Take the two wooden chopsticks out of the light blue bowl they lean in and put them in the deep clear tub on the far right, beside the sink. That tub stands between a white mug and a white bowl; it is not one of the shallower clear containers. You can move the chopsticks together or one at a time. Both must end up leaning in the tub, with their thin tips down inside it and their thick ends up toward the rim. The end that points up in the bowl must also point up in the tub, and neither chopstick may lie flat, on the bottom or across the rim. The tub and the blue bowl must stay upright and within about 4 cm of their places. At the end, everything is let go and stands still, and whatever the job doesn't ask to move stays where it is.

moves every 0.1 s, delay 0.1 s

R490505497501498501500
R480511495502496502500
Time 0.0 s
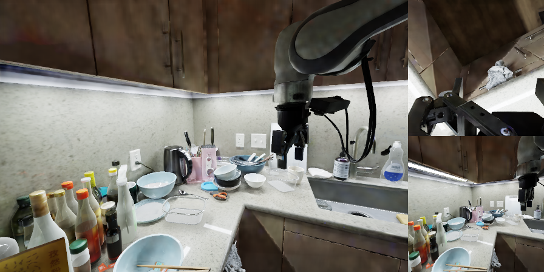C510 R559543358504600500419503442089e627459262

R468517492502494504500
R460521490503493505500
R457523489502493506500
R456523489503493506500
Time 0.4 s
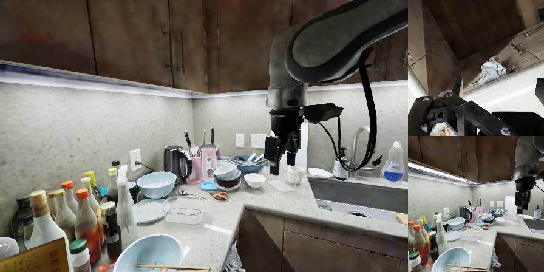C510 R550548356501600503423503436089e627459264

R456523489502493506500
R456523489502493506500
R456523489502493505500
R456523490503493505500
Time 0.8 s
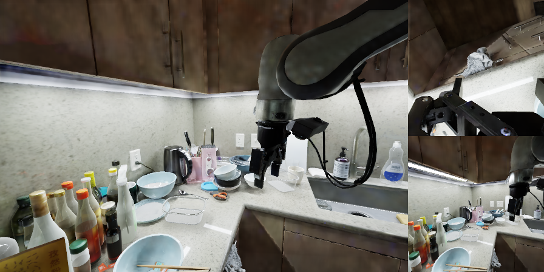C510 R540553354496600506427501431089e625458267

R455523489503493506500
R455523489502494506500
R455523489502494506500
R456522489502494506500
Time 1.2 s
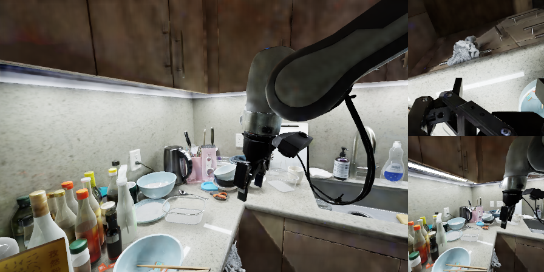C510 R526560351490599509434500425089e619456272

R455523489502494506500
R455523488502494506500
R455523488502493505500
R455523488502493505500
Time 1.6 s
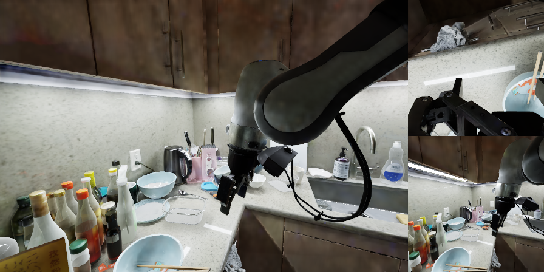C510 R515566348485598512439500421089e614455276

R454523489502494505500
R453522490502494506500
R452522491502494506500
R451522491502493506500
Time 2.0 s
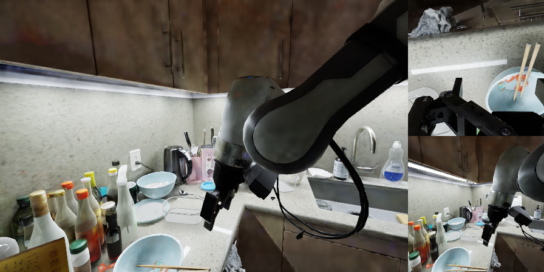C510 R502573345478597514446500416089e605455282

R451522492502493505500
R452521492502493505500
R463516496502495503500
R466514496502496503500
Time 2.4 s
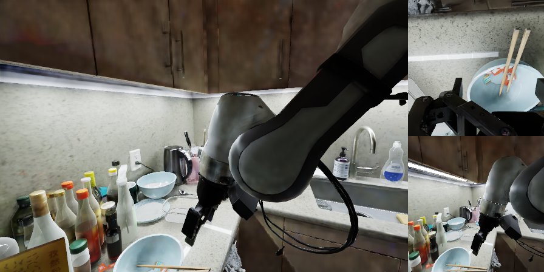C510 R492579342473595514451499413089e598456287

R469512497502496503500
R470510496502497503500
R473509496501497503500
R476508497501498503500
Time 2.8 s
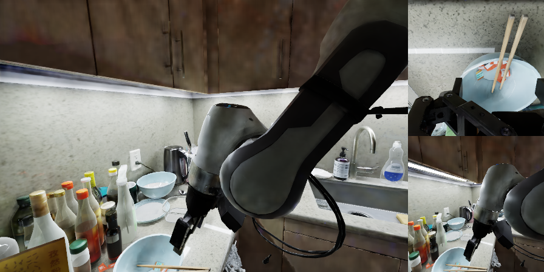C510 R485583341470594514455500411089e592458292

R479506498501498503500
R481505498501498502500
R482504498
R482504498501499502500
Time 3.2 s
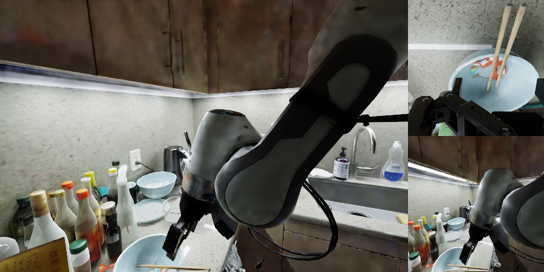C510 R482585340469594514457500410089e589459294

R482504498
R484504498501499502500
R487503499
R490501500
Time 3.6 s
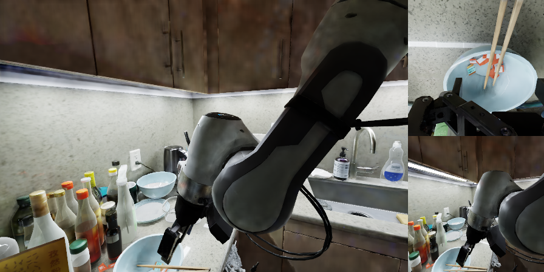C510 R479586339468594514458500409089e587460295

R492500501
R492499501
R494499501
R496500500
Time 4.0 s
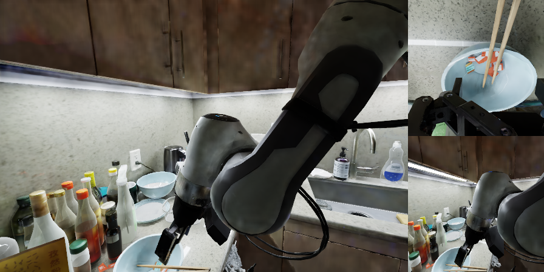C510 R477586339467593515459500409089e586460296

R498500501
hold
hold
hold
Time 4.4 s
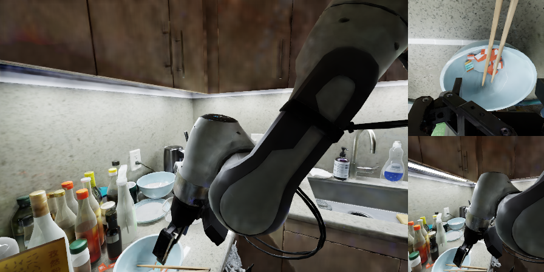C510 R476586340467593515458500409089e585460296

hold
hold
R497508500500499500460
R494515501500499500460
R489526502500499499460
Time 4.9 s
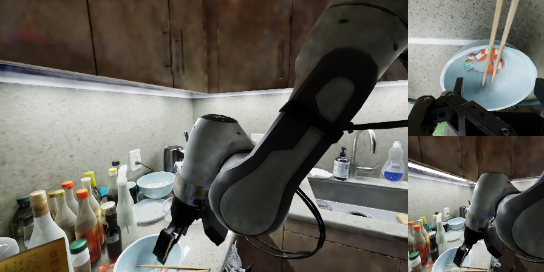C510 R476587340467593515459500409075e583461297

R485535504499500499471
R482539505499500499481
R481540506499500500492
R482538506
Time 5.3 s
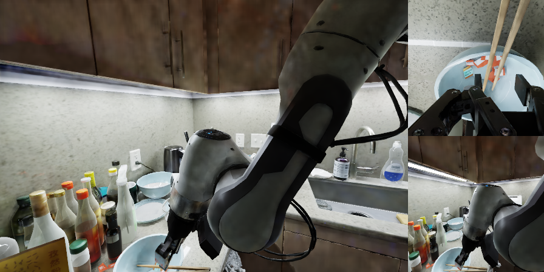C510 R473597341468594515460500409046e577465302

R483535506
R485528505
R487521504
R491512503
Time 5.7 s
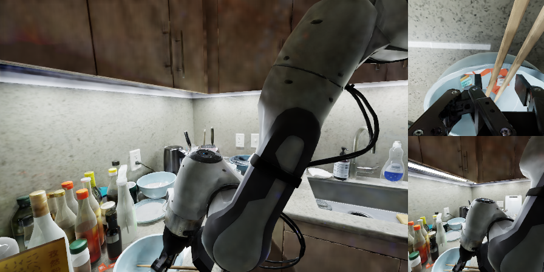C510 R469607342468594514460500408046e569470305

R494505503
R497500502500500500489
R498498502500500500489
R499497501500500500479
